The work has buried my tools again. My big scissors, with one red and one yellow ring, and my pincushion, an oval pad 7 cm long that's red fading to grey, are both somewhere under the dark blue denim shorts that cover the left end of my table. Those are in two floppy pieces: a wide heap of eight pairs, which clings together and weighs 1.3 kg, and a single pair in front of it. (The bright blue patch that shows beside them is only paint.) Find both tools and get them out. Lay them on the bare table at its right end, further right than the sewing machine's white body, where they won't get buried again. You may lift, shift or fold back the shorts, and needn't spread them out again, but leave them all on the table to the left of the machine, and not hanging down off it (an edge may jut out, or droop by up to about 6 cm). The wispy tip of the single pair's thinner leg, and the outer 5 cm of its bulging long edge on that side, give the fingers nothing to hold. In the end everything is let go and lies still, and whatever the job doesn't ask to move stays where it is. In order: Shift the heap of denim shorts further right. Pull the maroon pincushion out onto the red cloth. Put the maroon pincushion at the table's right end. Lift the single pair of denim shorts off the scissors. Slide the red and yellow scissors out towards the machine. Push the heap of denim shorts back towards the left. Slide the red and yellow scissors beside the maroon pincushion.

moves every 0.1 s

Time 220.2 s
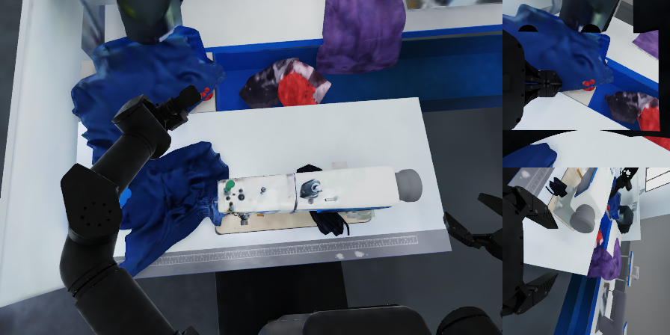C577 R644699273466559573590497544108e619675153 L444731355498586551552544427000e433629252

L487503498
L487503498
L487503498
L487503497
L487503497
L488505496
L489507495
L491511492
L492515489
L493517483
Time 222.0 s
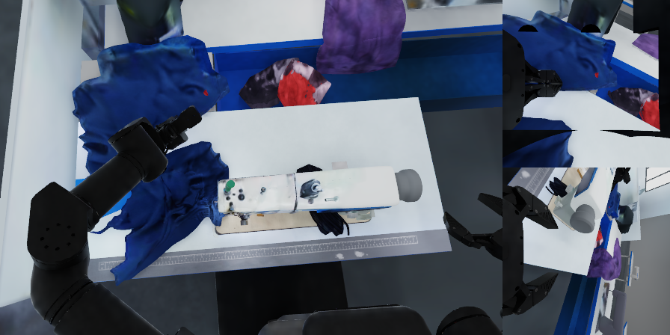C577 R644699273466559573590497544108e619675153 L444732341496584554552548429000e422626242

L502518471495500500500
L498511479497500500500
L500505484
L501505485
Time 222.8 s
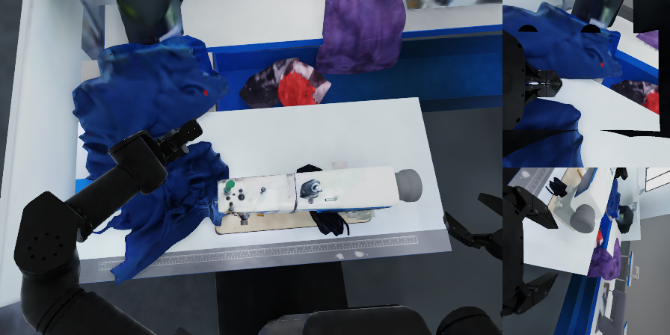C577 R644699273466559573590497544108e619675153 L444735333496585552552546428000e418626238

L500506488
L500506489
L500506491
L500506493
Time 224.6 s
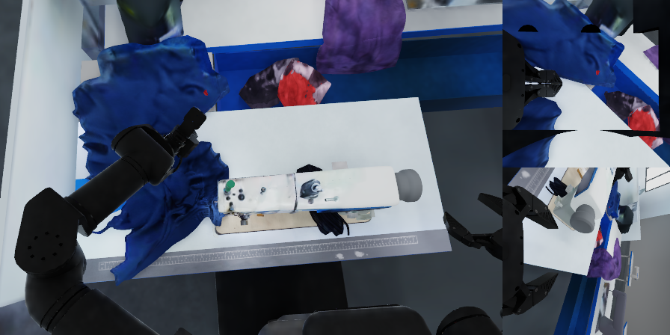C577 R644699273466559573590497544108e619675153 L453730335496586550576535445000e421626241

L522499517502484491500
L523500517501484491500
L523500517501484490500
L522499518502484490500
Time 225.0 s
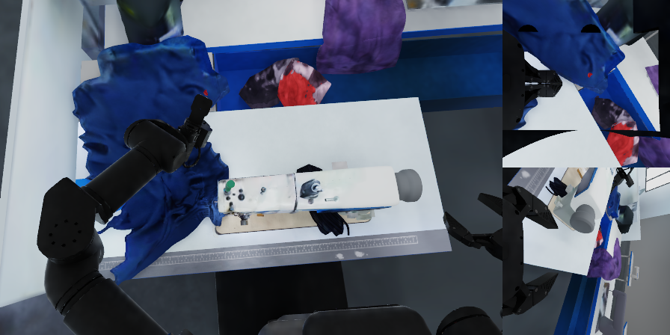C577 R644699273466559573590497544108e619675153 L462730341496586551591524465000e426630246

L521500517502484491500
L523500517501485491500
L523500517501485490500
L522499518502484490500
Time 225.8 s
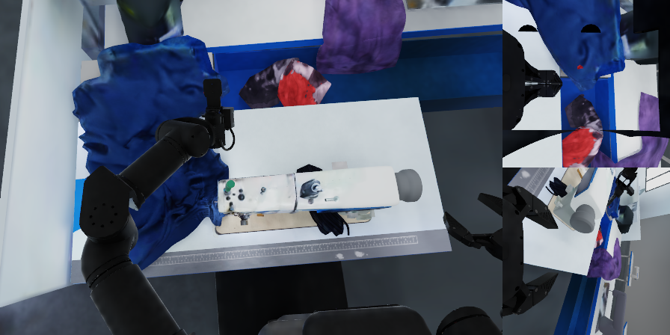C577 R644699273466559573590497544108e619675153 L478729353496586551600501506000e437639253

L510501510501491495500
L513501509501492495500
L509501506500495496500
L505502505500496497500
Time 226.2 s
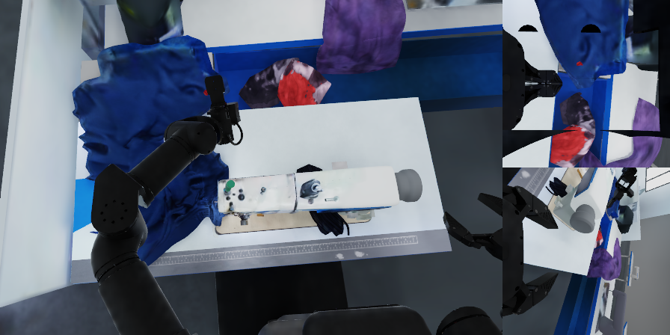C577 R644699273466559573590497544108e619675153 L482730356496586551599495516000e440642254

L504503506500497498500
L504503505500497498500
L504502505501497498500
L503502504501497498500
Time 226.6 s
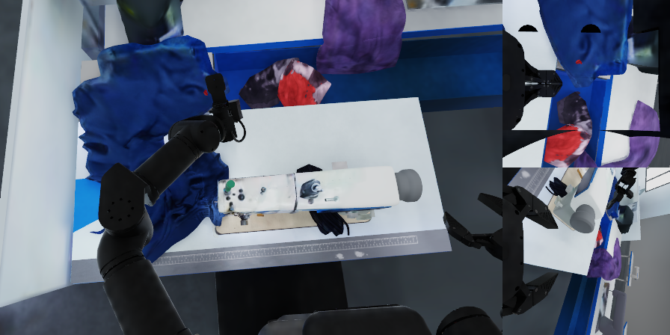C577 R644699273466559573590497544108e619675153 L484731358496586551598493520000e443643255

L503504503
L501504503
L501503503
L500502501
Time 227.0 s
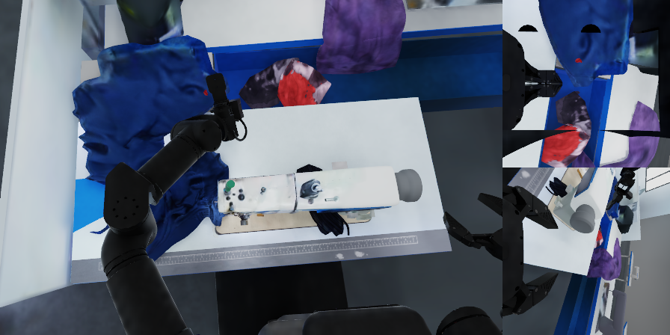C577 R644699273466559573590497544108e619675153 L484732359496586551597492521000e444644256

hold
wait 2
L500505503
L499509505
L498514508
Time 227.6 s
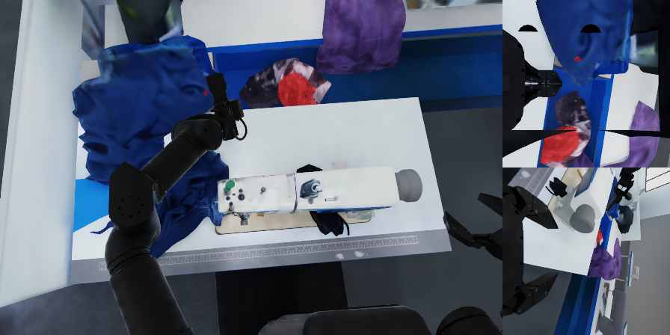C577 R644699273466559573590497544108e619675153 L485734361497586552597491520000e447645257

L497517510
L497519512
L496519512
L493515508
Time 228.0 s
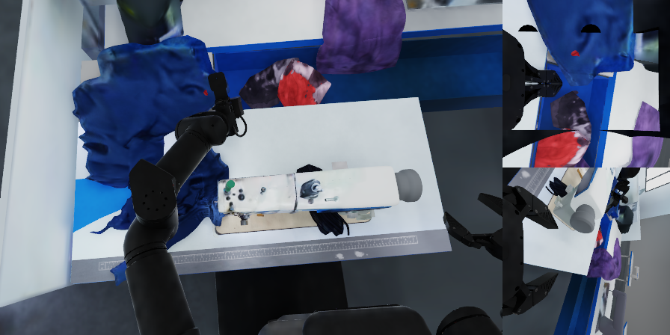C577 R644699273466559573590497544108e619675153 L484741365497586551598491520000e455648259

L489510506
L487503503
L487498501500499501500
L486488502501497502500
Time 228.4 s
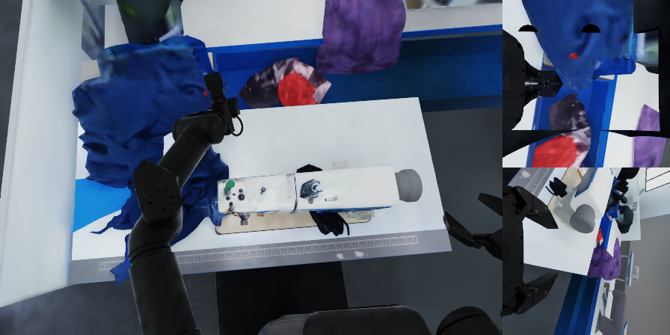C577 R644699273466559573590497544108e619675153 L481742366496586551597492521000e456649259

L485479504501495502500
L486473505502494502500
L490470507503494502500
L490470507503494502500
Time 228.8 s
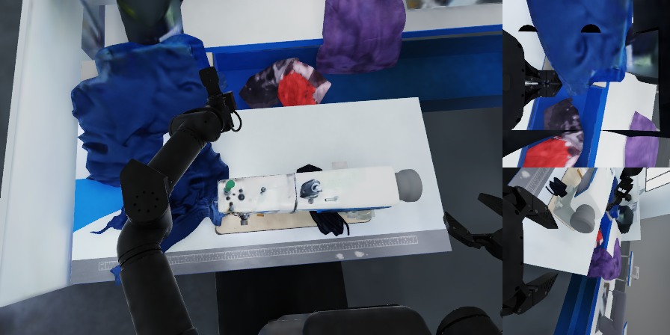C577 R644699273466559573590497544108e619675153 L476734367489585552596495528000e451645258

L489469508503494502500
L487476508503494502515
L485482508503494502515
L483490506502493502533
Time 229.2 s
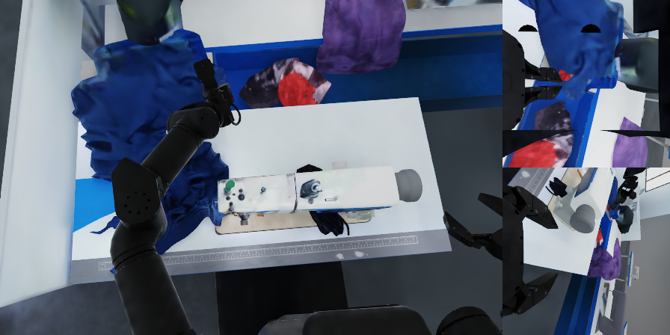C577 R644699273466559573590497544108e619675153 L471726369482583553593497536014e449643258

L485494505502493502525
L487496504502493502536
L488497503501494502525
L493498503501497501516
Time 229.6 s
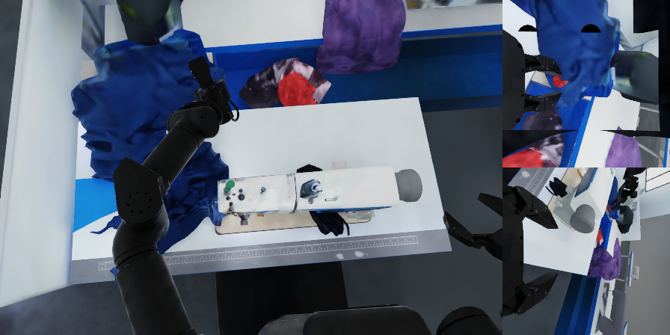C577 R644699273466559573590497544108e619675153 L466725371475581553590499544050e450643259

L494498503501497501526
L493498502501497501522
L494498502501497501516
L494499502501497501506
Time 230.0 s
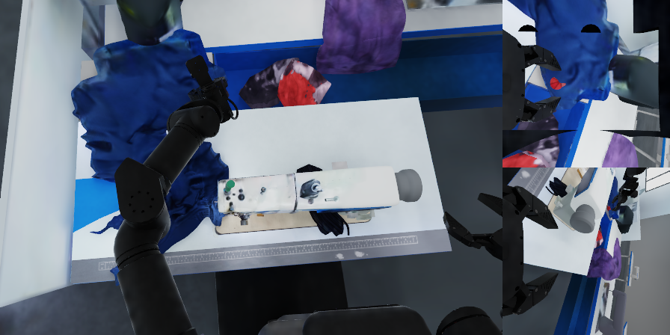C577 R644699273466559573590497544108e619675153 L463724372472580553588499547073e451644259

L496499501
L496499501501498501511
L495498502501497501511
L496499502500497500509
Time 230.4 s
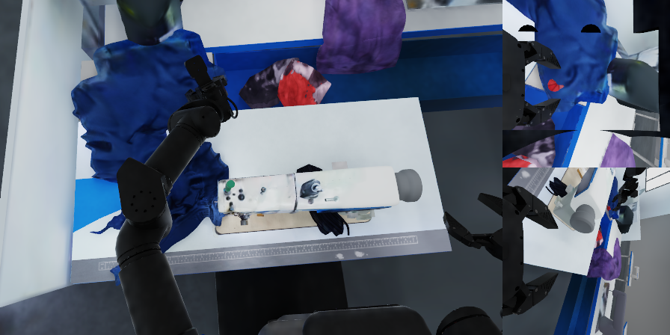C577 R644699273466559573590497544108e619675153 L461724372469579553587500550082e452644259

L498499501
hold
hold
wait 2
L500499499500503502500
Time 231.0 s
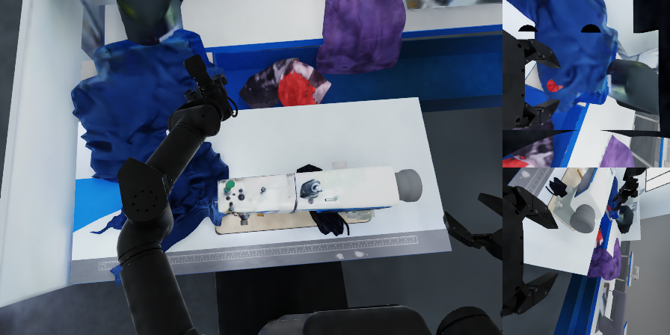C577 R644699273466559573590497544108e619675153 L461724372469579553586500550084e452644259

L499499498500505504500
L498499495499510507500
L499498493498514509500
L498498492498516511494
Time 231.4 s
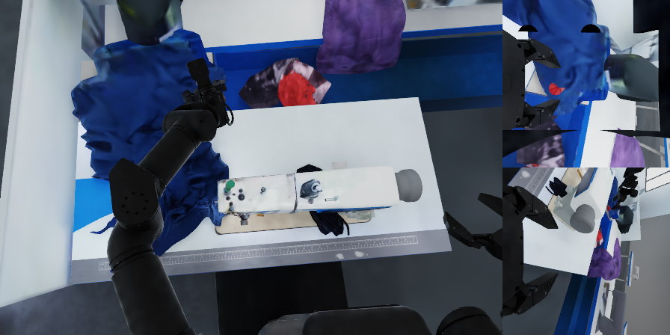C577 R644699273466559573590497544108e619675153 L460723370469577556592511537084e447642258

L499497492498517511494
L499498491497517511492
L498497492497516511494
L499498492498516511494
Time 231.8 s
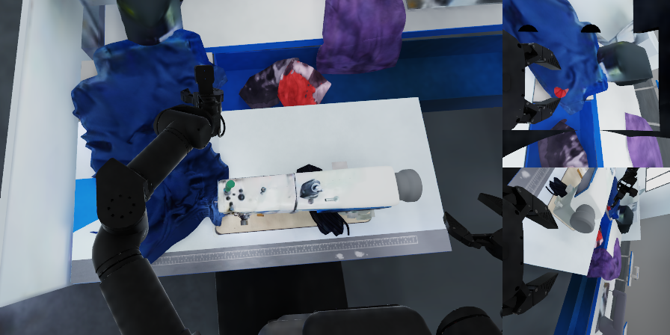C577 R644699273466559573590497544108e619675153 L459723367471573561595527514076e442638256

L498498491498516511500
L498499490497517511494
L498498491497517511500
L498498491498516511494
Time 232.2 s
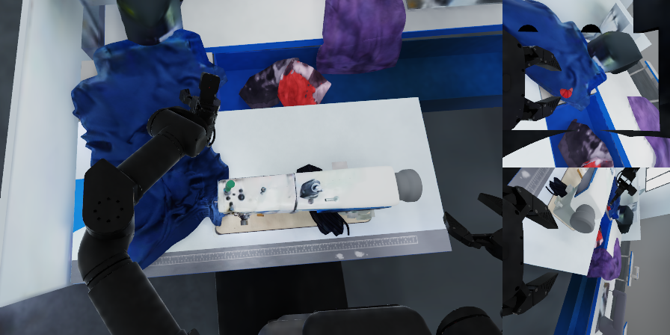C577 R644699273466559573590497544108e619675153 L458722363474571566590542490069e437633254

L498498491498516511500
L498499491497516511495
L497498491497516511500
L497498491497516511494
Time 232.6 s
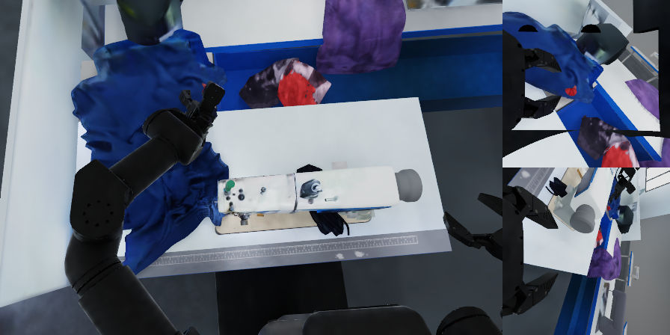C577 R644699273466559573590497544108e619675153 L457722360479569569578555469064e434629253

L497498490497516511500
L498498490498516511494
L497499490498516511500
L497501490497516511495
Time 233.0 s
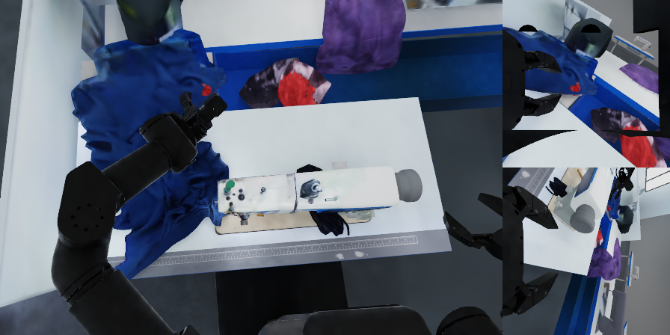C577 R644699273466559573590497544108e619675153 L456721356485568572559565451058e432624251

L497501491497516511500
L498508492498514510500
L499515493498513509500
L500521493498511508500
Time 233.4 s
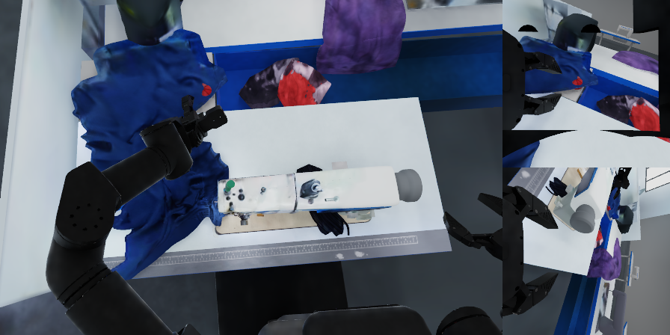C577 R644699273466559573590497544108e619675153 L456725354490568573538570440056e431623251

L500521495498510508500
L497516502500507506500
L496509508502504503500
L494504512503501502500
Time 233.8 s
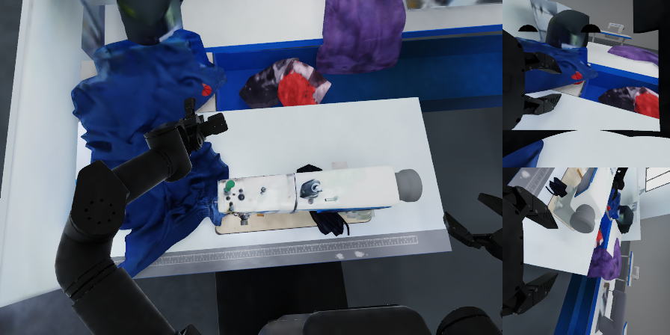C577 R644699273466559573590497544108e619675153 L455730355492566575528573438056e433625252

L494502513503500501500
L497500511
L497500509502500501500
L498499508503500501500
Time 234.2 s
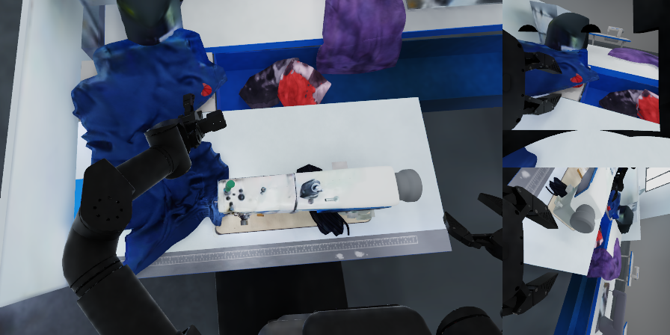C577 R644699273466559573590497544108e619675153 L454730359491563577528576441056e435627253

L498500507
L497500506
L497500506502500501500
L496499506
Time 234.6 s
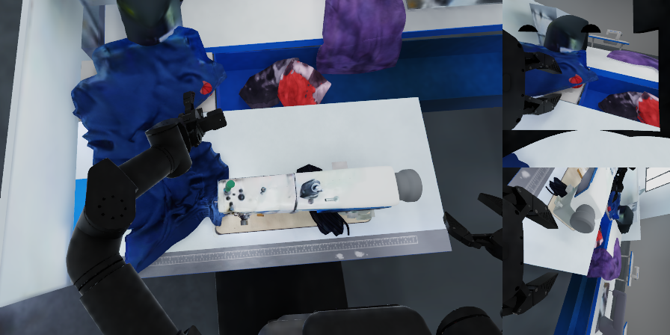C577 R644699273466559573590497544108e619675153 L454730361491561578528577443056e435629254

L495500506
L495500505
L495500503
L495499501
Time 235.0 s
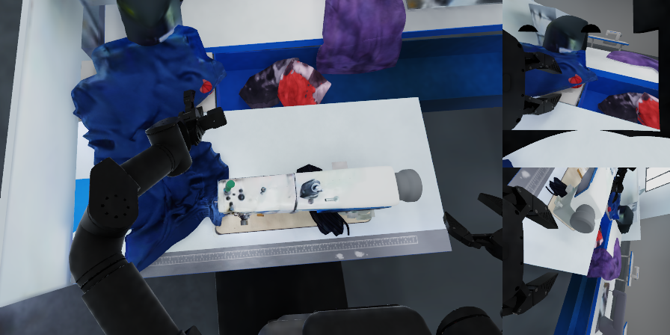C577 R644699273466559573590497544108e619675153 L454730363492561579528577443056e436630254

L495499500
L495499500
L495499500
L496500500
L496500500
L496499500
L496499500501500501460
L496500500501500501460
L495499501501499501460
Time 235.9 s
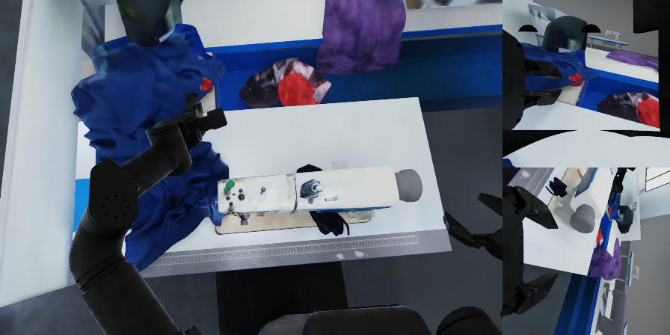C577 R644699273466559573590497544108e619675153 L455730363492561579527578443025e436630254

L494499501500499500471
L494498501501499501482
L494498501501499501483
L494498501500499501483
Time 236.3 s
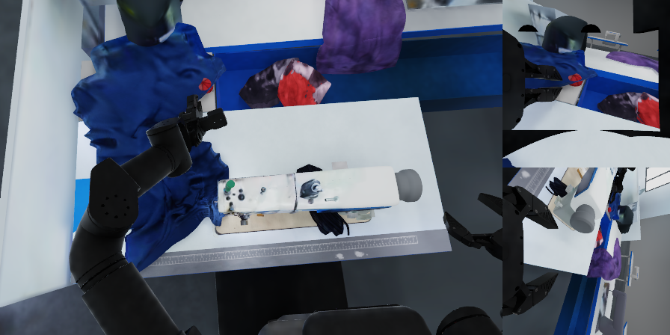C577 R644699273466559573590497544108e619675153 L455730363492561579528578443017e436630254

L494499501500499501484
L494495502
L494491503
L493484505
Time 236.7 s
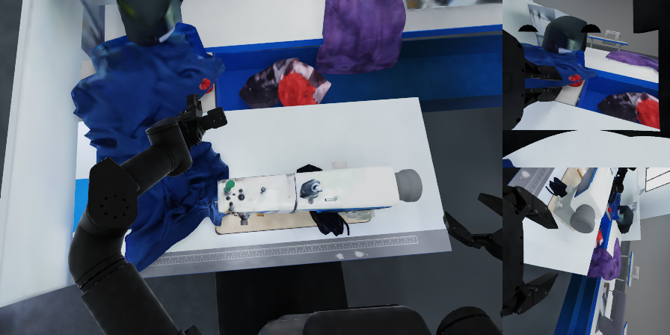C577 R644699273466559573590497544108e619675153 L455729363492561579527577443016e436628254

L493478506
L493475507501499501486
L493476507501499501488
L494480507501499501488
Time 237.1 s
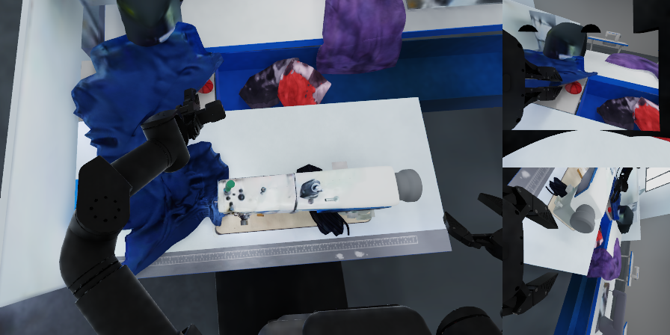C577 R644699273466559573590497544108e619675153 L454721365491561579527577443013e435624253

L495484506501500500488
L498490503
L499494502
L500496502
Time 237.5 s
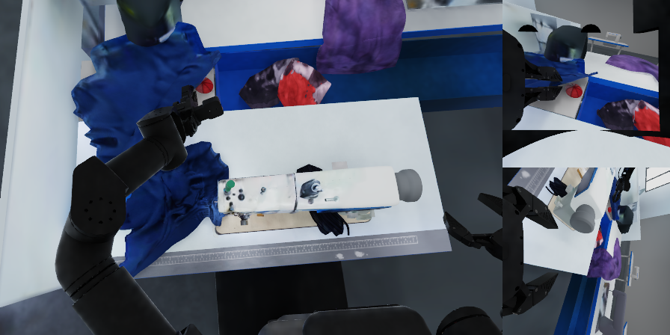C577 R644699273466559573590497544108e619675153 L453719365491561579528577443013e434623253

L500497502
L501497502
L501497502
L500497502
L500497502
L501498501
L501498501
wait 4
L500500504
L499501508
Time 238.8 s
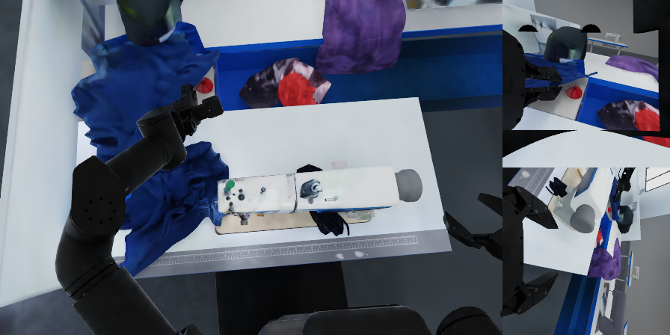C577 R644699273466559573590497544108e619675153 L453718367491561579527578443013e435623253

L496504517
L493506522
L493504515
L492507510
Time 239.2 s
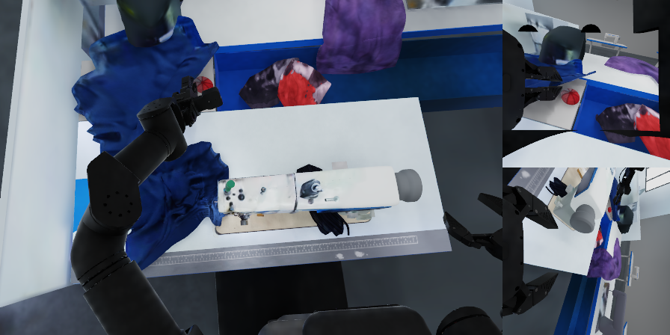C577 R644699273466559573590497544108e619675153 L453719374493560579527578444013e439627256

L492511509
L491512508
L490514502
L490514499
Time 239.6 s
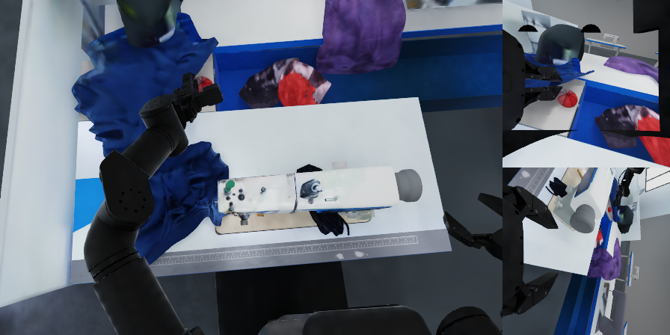C577 R644699273466559573590497544108e619675153 L453721378494560580527578444013e443631258

L489515497
L488513497499498501490
L487513496499497501490
L486510496498497502490
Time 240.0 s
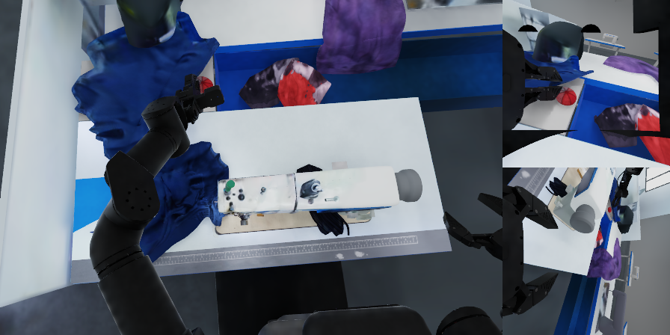C577 R644699273466559573590497544108e619675153 L454723378494559580527578444013e444633258

L486510496498497502490
L485511496499497501490
L485512496499497501490
L484509495498497502490
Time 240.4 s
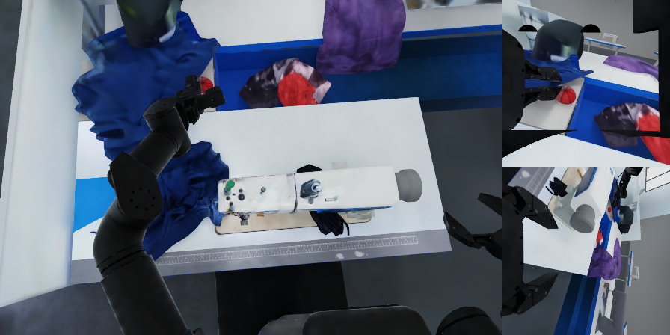C577 R644699273466559573590497544108e619675153 L455725378494559580527578444013e445635258

L484507495498497502490
L484507495498497502490
L484507495498497502490
L484507495499497501490
L484507495499497501490
L484507495498497501490
L484507495498497502490
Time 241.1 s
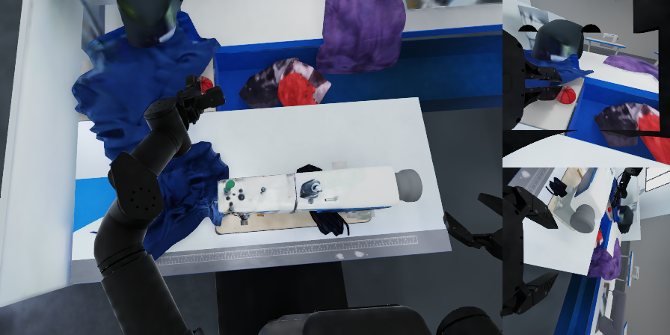C577 R644699273466559573590497544108e619675153 L455725378494560580527578444013e445635258

L484506495498497502490
L484506495499497502490
L484506495499497502490
L484507495498497501490
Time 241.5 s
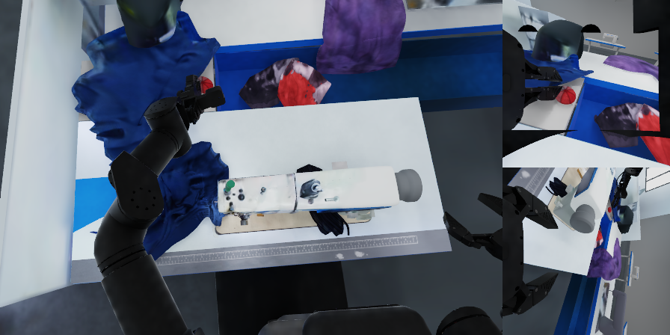C577 R644699273466559573590497544108e619675153 L455725378494559580527578444013e445635258

L484507495498497501490
L484507495498497501490
L484507495499497502490
L484507495499497502490
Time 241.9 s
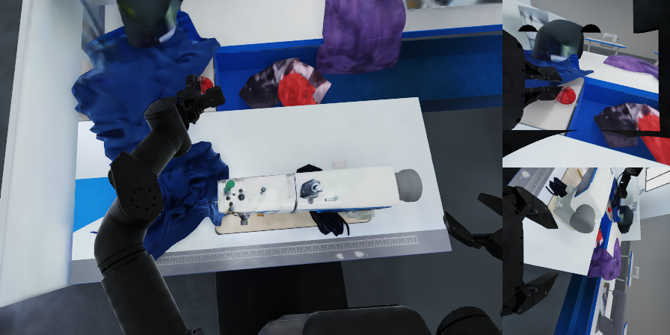C577 R644699273466559573590497544108e619675153 L455725378494559580527578444013e445635258

L485506495498497502490
L486506496498497501490
L488504498498497501490
L491502500499497501490
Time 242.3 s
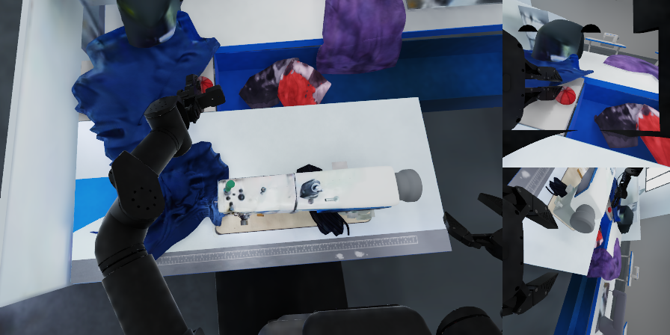C577 R644699273466559573590497544108e619675153 L455725379494560580527578444013e446635259

L494501501499498502490
L496500502
L497500501
L497500501
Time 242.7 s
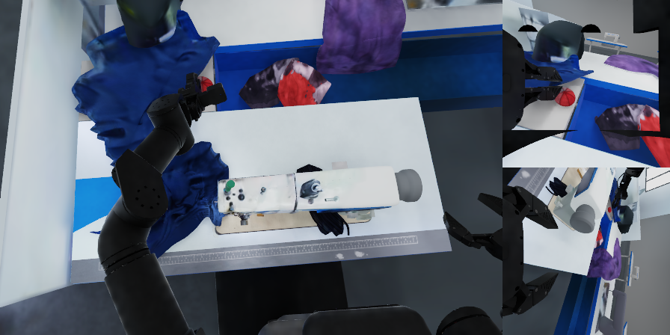C577 R644699273466559573590497544108e619675153 L455724380492560580526578444013e447635259

L497501500499499500518
L497501499499499500518
L497502499499499500515
L498504498499499499506
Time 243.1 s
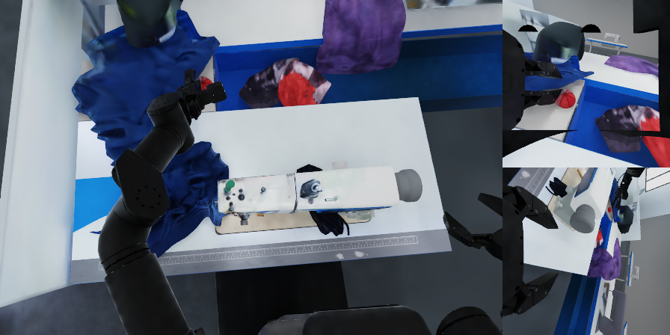C577 R644699273466559573590497544108e619675153 L454723380491560580527578444029e447634259

L499504497
L499504497
L499503498
L499502499
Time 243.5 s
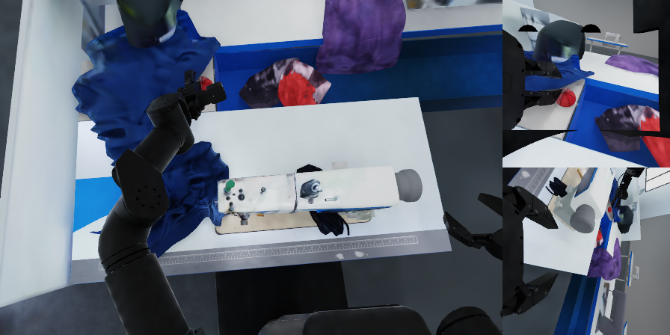C577 R644699273466559573590497544108e619675153 L454724380491560579527578443030e447634259

L500500495
L501499492
L505497484
L508496477
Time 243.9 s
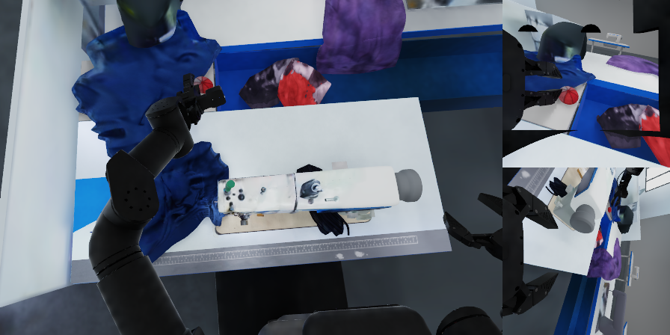C577 R644699273466559573590497544108e619675153 L453723375490560579528578444030e443632258

L512498479500497496500
L514500484500494492500
L513499493501491489507
L511498498501488488507
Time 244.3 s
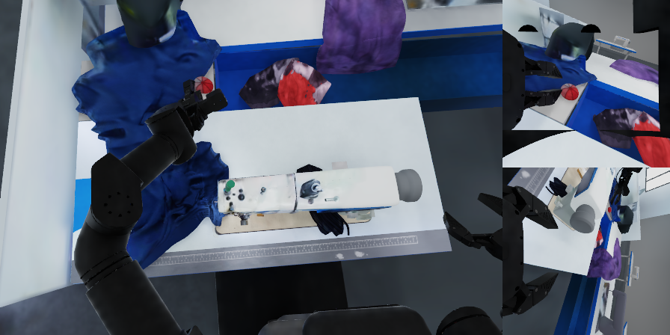C577 R644699273466559573590497544108e619675153 L455722370487561578543575449033e439629256

L511500500501487487510
L511501500501487487507
L508501500501487487509
L508501501501487486506
